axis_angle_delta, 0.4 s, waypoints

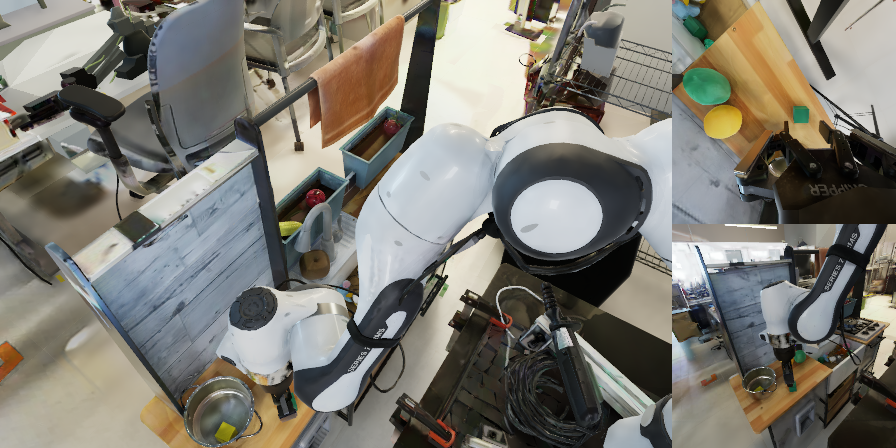R 557 245 61, -1 -3 -100, -85 52 -1, 54. Camera 272 441 933, 41 -53 -74, -79 -61 0

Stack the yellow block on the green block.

position: 1.1 2.6 5.0; rotation: 0.26 0.27 -0.93 14.1; gripper: 4.7
